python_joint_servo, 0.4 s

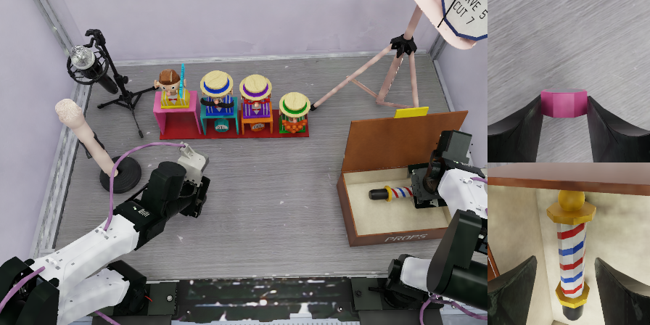R joints -22 74 37 -29 7 66, 251 -393 51, 33 -26 -90, -94 -6 -33, 57. L joints -34 58 23 -5 -4 -3, 239 159 76, 67 -36 -65, -48 -88 0, 40. Camera -167 13 957, 49 3 -87, -2 -100 -4
right.servo_j([-0.377, 1.284, 0.643, -0.506, 0.126, 1.156])
right.gripper.move(0.057)
left.servo_j([-0.585, 1.006, 0.402, -0.079, -0.067, -0.053])
left.gripper.move(0.040)

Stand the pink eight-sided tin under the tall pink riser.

right.servo_j([-0.375, 1.287, 0.658, -0.502, 0.122, 1.146])
right.gripper.move(0.056)
left.servo_j([-0.459, 1.207, 0.563, -0.040, -0.142, -0.123])
left.gripper.move(0.000)
